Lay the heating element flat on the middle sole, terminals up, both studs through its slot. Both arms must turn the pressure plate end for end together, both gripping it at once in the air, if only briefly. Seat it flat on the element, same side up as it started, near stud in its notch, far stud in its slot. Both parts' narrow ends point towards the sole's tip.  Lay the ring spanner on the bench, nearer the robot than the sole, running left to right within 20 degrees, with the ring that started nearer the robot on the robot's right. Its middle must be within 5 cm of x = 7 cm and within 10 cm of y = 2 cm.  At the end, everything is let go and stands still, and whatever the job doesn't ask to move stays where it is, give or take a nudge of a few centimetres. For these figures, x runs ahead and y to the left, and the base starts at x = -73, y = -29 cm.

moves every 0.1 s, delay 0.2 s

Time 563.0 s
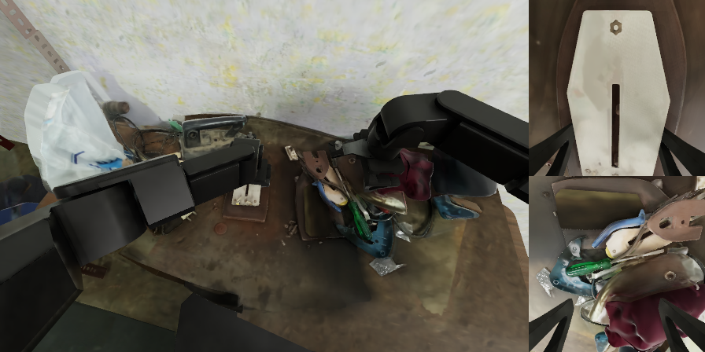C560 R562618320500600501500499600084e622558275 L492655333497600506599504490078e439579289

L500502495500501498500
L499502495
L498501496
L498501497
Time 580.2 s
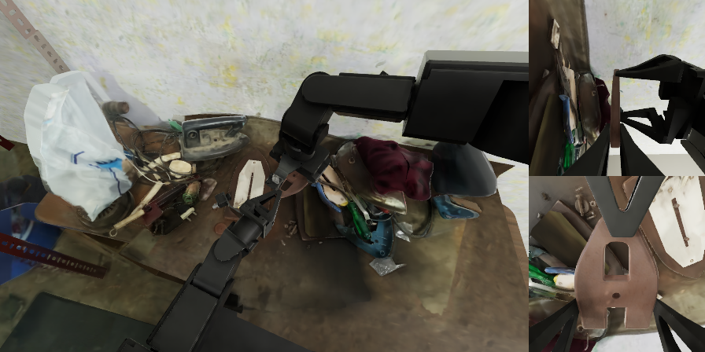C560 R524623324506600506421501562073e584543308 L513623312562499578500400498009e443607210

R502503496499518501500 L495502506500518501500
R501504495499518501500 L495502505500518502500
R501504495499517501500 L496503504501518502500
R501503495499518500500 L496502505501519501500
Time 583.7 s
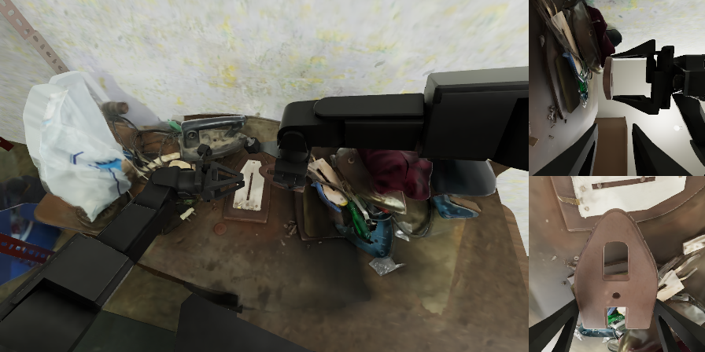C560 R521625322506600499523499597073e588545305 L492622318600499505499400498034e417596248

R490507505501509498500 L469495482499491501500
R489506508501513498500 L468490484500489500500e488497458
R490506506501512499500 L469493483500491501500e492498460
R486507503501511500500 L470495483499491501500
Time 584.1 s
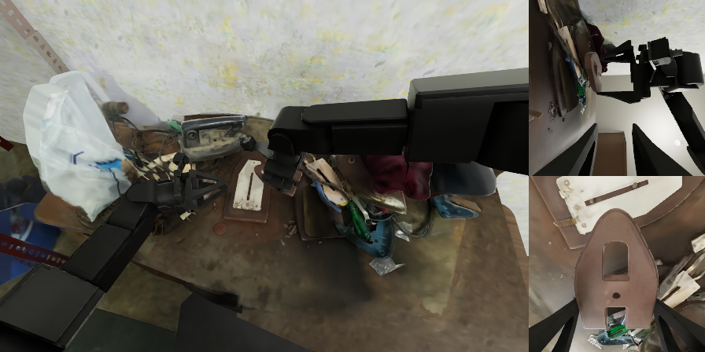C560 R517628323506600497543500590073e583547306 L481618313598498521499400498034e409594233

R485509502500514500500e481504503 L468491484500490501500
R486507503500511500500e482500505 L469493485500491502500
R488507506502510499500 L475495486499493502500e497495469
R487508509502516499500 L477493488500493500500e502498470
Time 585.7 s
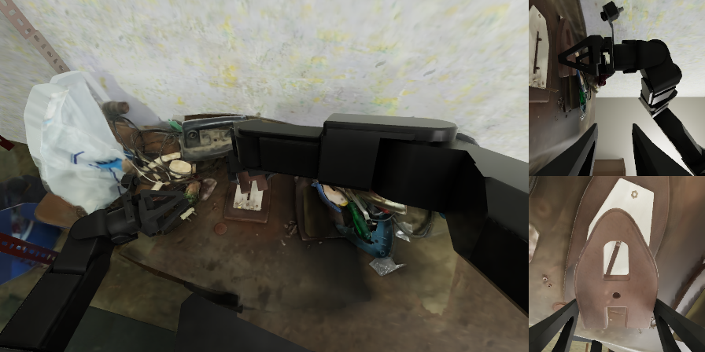C560 R496641328501600496599500515073e557564302 L462614303591500541501400499034e407592209

R495514499499509499500 L501501500
R496511499500507499500
R496510499500506499500
R495508499500505500500 Le509505497
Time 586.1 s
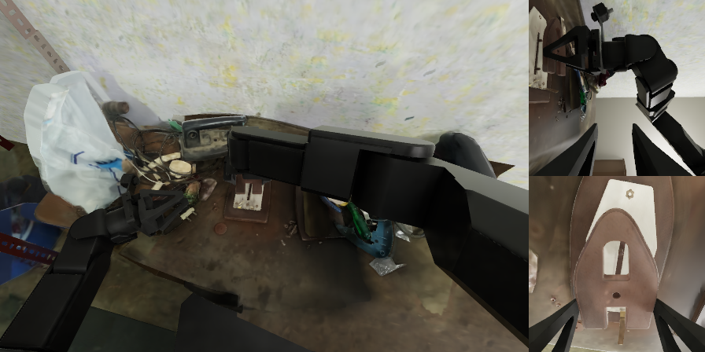C560 R494646329500600496600500499073e552569299 L462613303591499542500400498034e409593208

R495507499500504500500 Le510506496
R495508498499504500500
R495508498500504499500
R496505499500503499500
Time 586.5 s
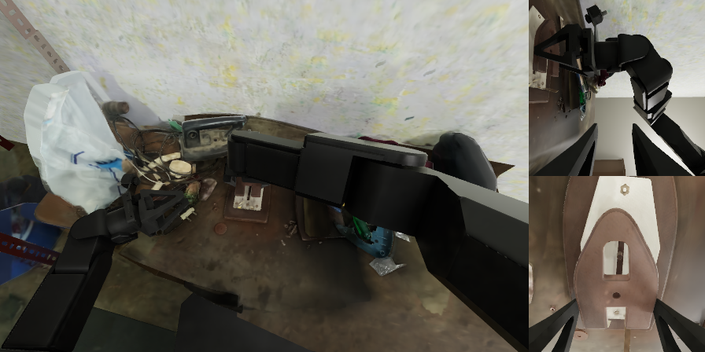C560 R493649328499600496600501492073e550571297 L463613303591499542499400499034e411595208

R495502499
R496501499
R496500500
R496500500
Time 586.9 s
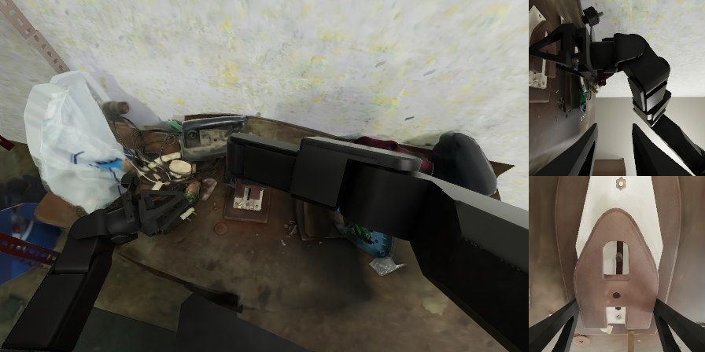C560 R493651328499600495599500489073e549572296 L462614303591499542500400499034e411595208

R496500500
R497500500
hold
hold
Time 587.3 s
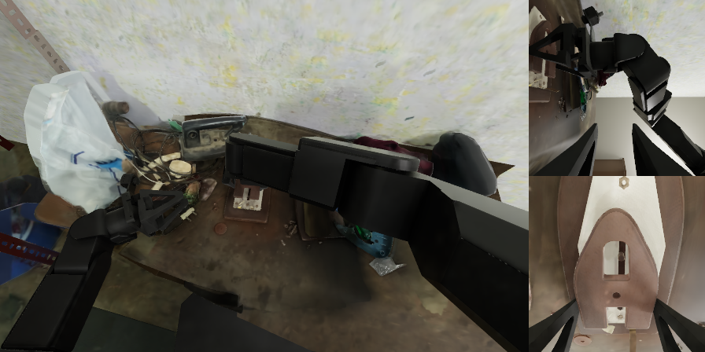C560 R492651328499600495599500489073e548572296 L462614303591500542500400499034e411595207

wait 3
R501501500
R502501500
R504503499500500501500
R506504499
R505506499
R505507500
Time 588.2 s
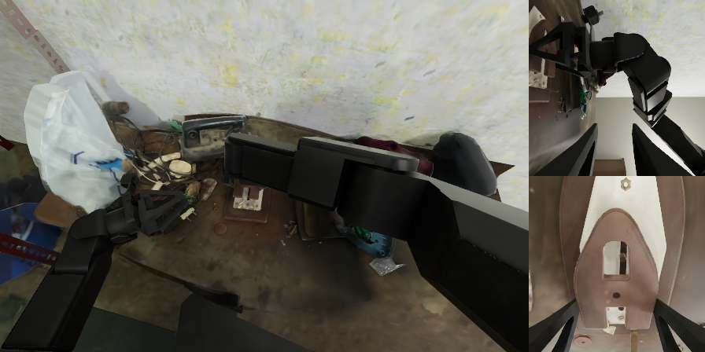C560 R492651328499600496599500489073e548572296 L462614303591499542500400499034e411595207

R505509499
R505510499
R505508500
R504504500
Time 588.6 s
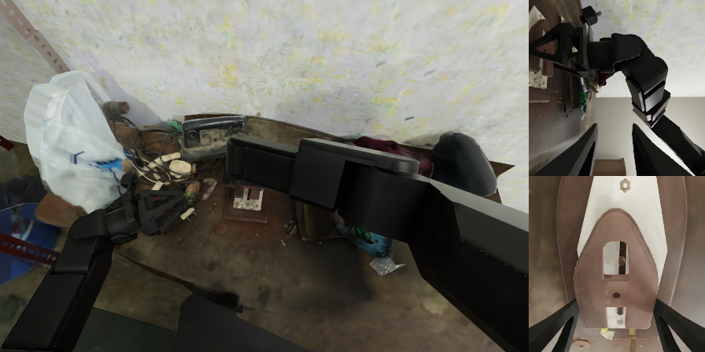C560 R493653328499600496599501489073e548573296 L462614303591499542500400499034e411595207

R501502499
hold
hold
hold
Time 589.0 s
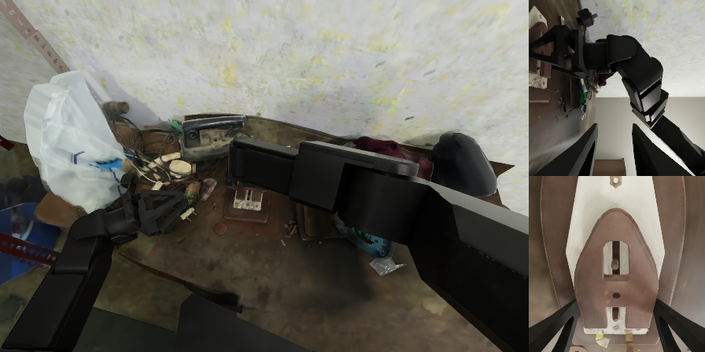C560 R494654328499600496599500488073e548574295 L462614303591499542500400499034e411595207

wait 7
R500500501
R501500501500500500518
R500500500500500500518
R500500499500500500511
R501500500
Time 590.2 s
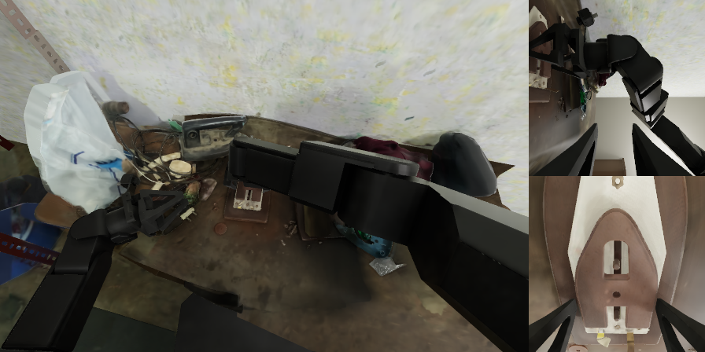C560 R493654328499600495599501488083e548574295 L462614303591499542500400499034e411595207

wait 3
R501494500
R501488500
R502479501
R503472503502498500500
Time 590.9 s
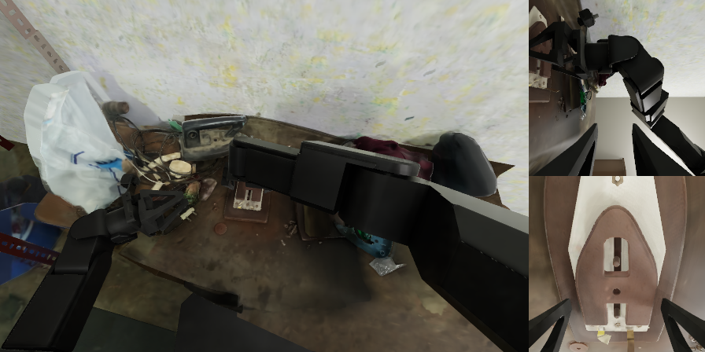C560 R493653327498600495599501488089e550574296 L462614303591499542500400499034e411595207

R513473499505495499495
R523478493506493498495
R531486488506491498490
R532489488506490498490
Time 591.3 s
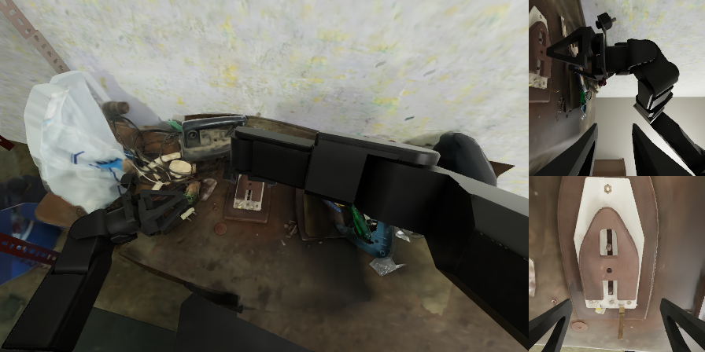C560 R497644327499600497599500489086e557571298 L462614303591499542500400499034e411595207

R529490488506491498490
R529490488507491498490
R530490487507491498490
R531491487506491498490
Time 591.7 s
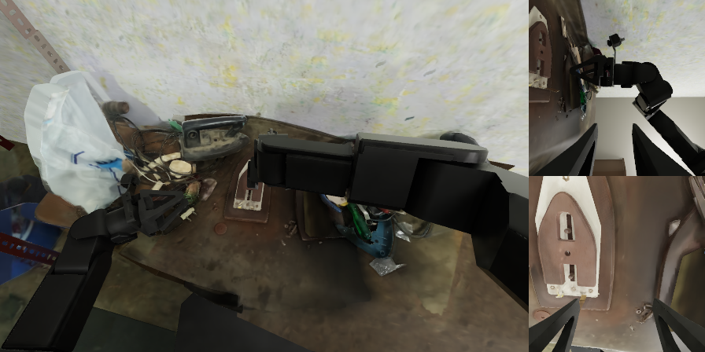C560 R511640322502600505600498499070e572569298 L462614303591499542500400499034e411595207

R531492487506491498490
R532493487506491498490e534497490
R532494486505492498490e533498488
R532499483504493498490
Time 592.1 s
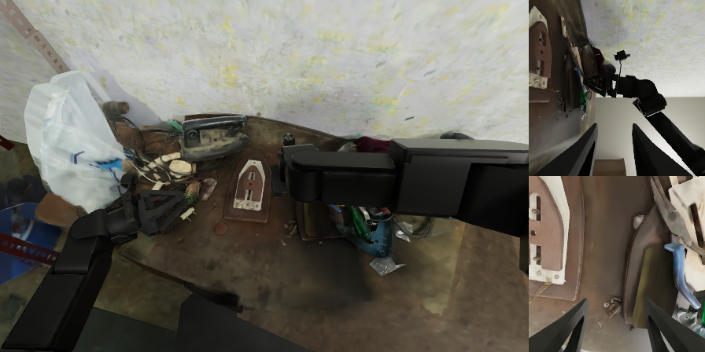C560 R524636318504599515599494510053e585567296 L462614303591499542500400499034e411595207

R532504479504491497490
R532505479504491497490
R533504481505492497490
R534505480504492497490
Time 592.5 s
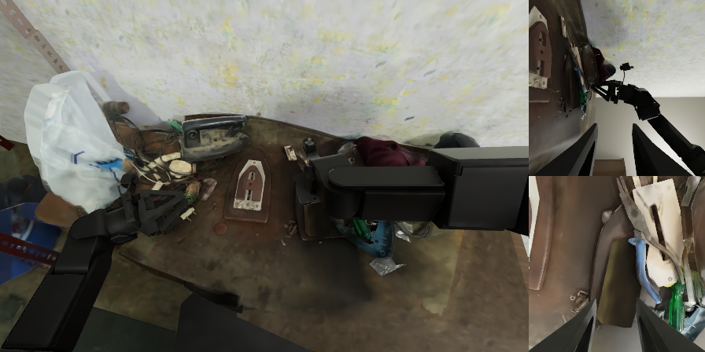C560 R537634314506597524598489519037e599564291 L462614303591499542500400499034e411595207

R532506480503492498490e532498477
R534505481504492497490e533497474
R535506480503493497494
R533505482504493498500
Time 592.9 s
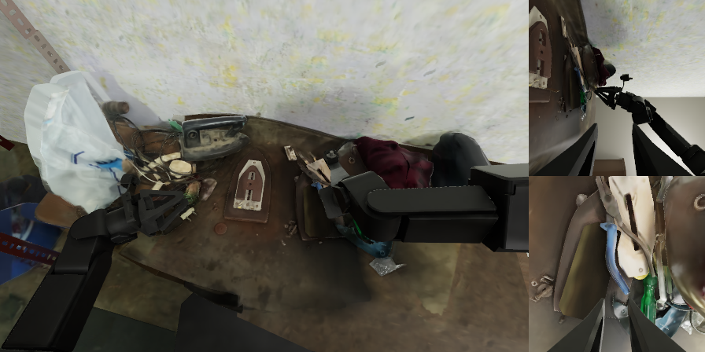C560 R550635310506594534594484529020e611562283 L462614303591499542500400499034e411595207

R534506483504493497500
R535508481503493497500
R528507484503494497500
R523512491501497497500
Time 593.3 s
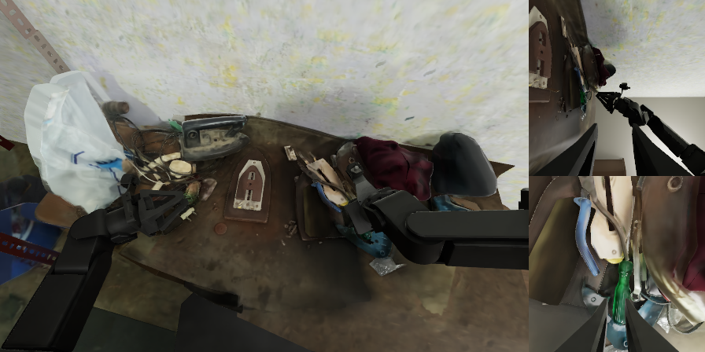C560 R562636305505591541591479535016e622559275 L462614303591499542500400499034e411595207

R515517496500496499500
R514521502
R516521505499502497500
R511517507
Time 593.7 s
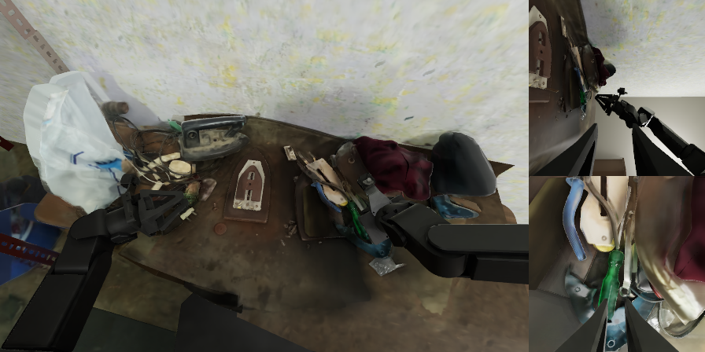C560 R568638303501589545587477543016e627556269 L462614303591499542500400499034e411595207

R506511505
R502511503
R500511503
R501512503
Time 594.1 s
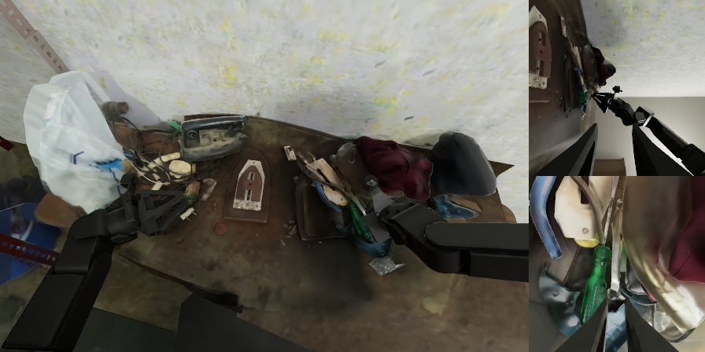C560 R574643305505589545587475541016e628556269 L462614303591499542500400499034e411595207

R502511503
R502512503
R500512503
R500509501
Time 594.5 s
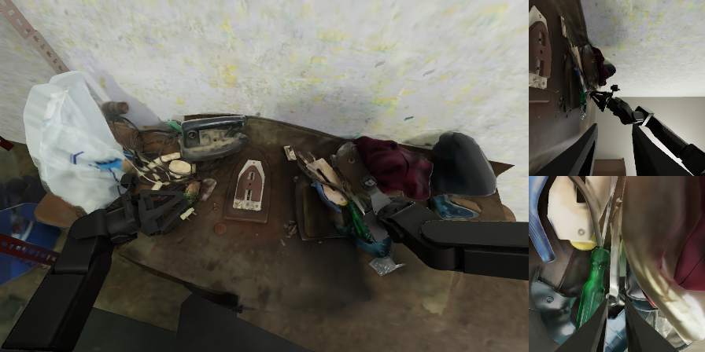C560 R574646306504589545587475541016e627557269 L462614303591499542500400499034e411595207

R500506500
R499505499
R500505499
R500505499
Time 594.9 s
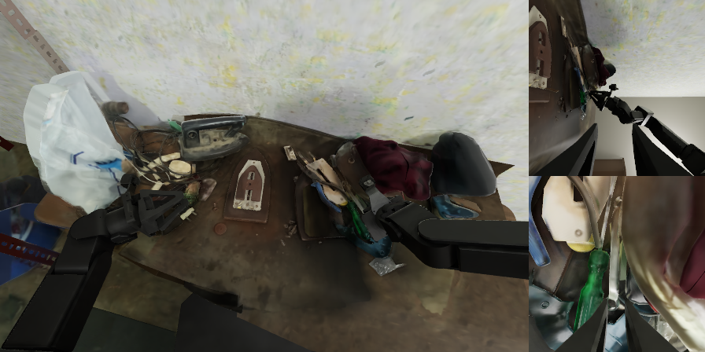C560 R574648307504589545587475542016e626558269 L462614303591499542500400499034e411595207

R500505499
R499504499
R498502500
hold
hold
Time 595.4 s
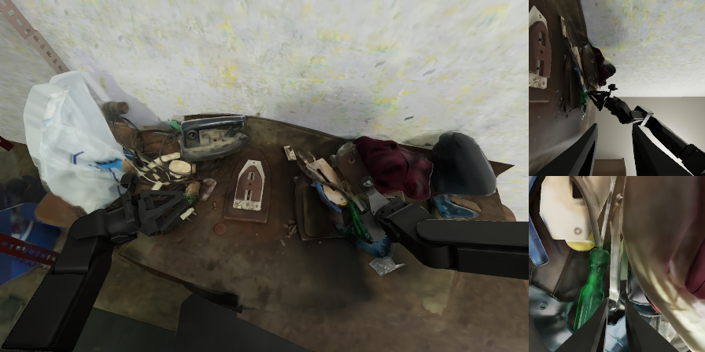C560 R574649307505589545587475541016e626559269 L462614303591499542500400499034e411595207

hold
R499502502
R498504504499501500500
R498505505
R499505506
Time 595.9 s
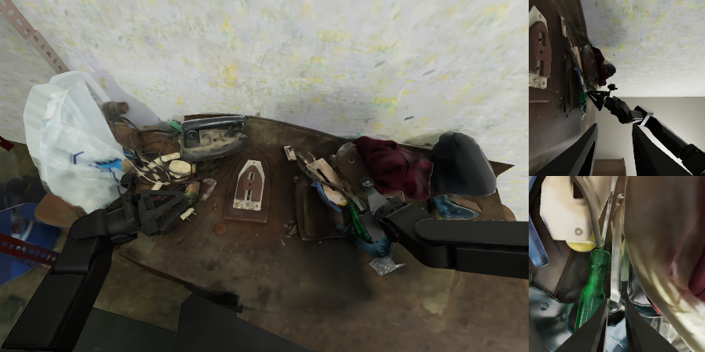C560 R574649307505590544588475541016e626559269 L462614303591499542500400499034e411595207

R501505504
R502504503
R500502501
hold
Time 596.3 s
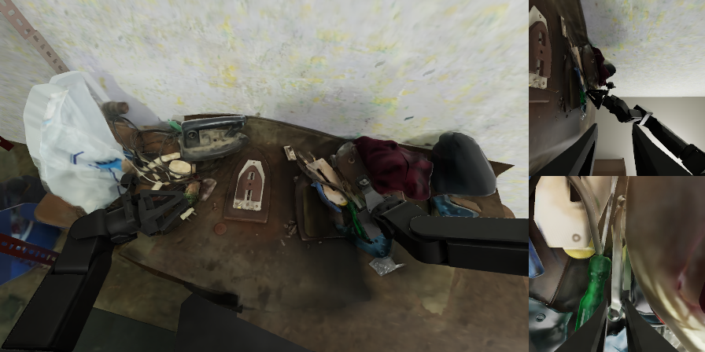C560 R573651309505590544588475541016e624560270 L462614303591499542500400499034e411595207

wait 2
R500502500
R501503500501501501500
R501504500
R501504500
R501504502
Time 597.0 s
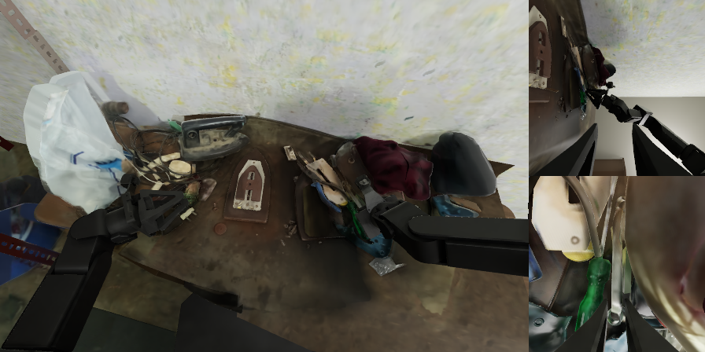C560 R573652309505589544588476540016e624560270 L462614303591499542500400499034e411595207

R500504502
R501504501
R500503501
R500502502
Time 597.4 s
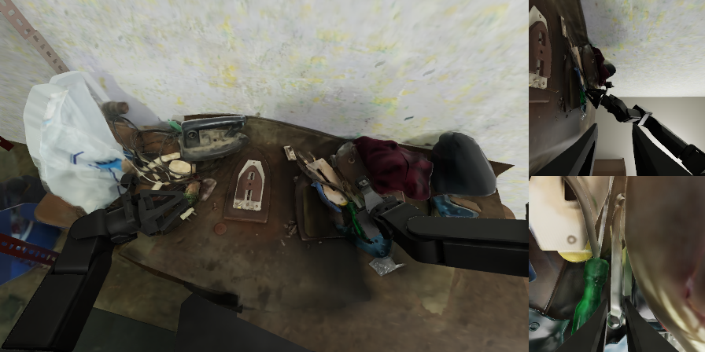C560 R574653309505589544588476540016e624561270 L462614303591499542500400499034e411595207

R500502501
R500501501500500500495
R500501500500500500495
R500500500500500500493
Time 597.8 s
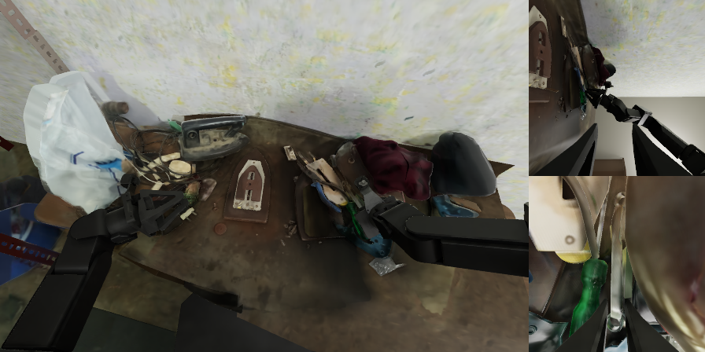C560 R574654310505589544588476540015e624562270 L462614303591499542500400499034e411595207

R500500500500500500494
R500500500500500500495
R500500500500500500495
R500500500500500500495
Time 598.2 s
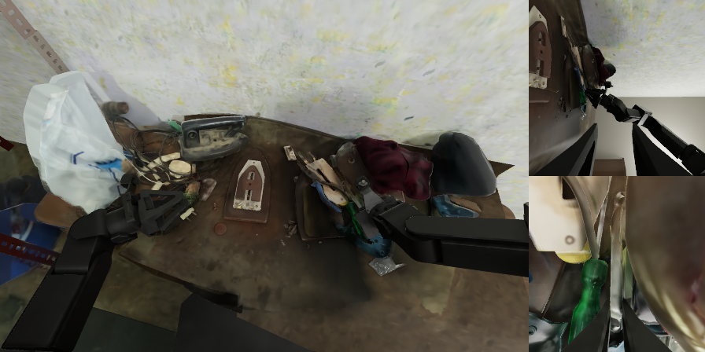C560 R574654310505589544588476540011e624562270 L462614303591499542500400499034e411595207

R500499500500500500505
R499497500
R498493499
R498490498
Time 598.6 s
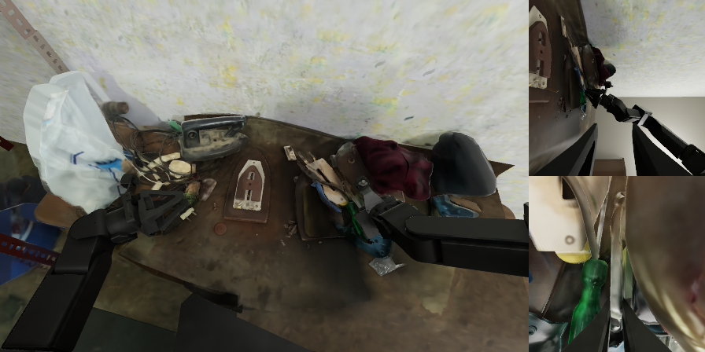C560 R574654310505589544588476540011e624562270 L462614303591499542500400499034e411595207

R495485495
R496482495
R496477495
R495476494
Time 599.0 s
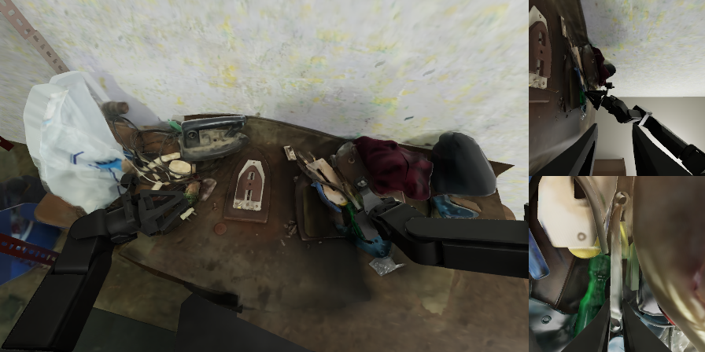C560 R572651307505590543589477539011e624561270 L462614303591499542500400499034e411595207

R492473491
R490471491
R493479495
R496490499
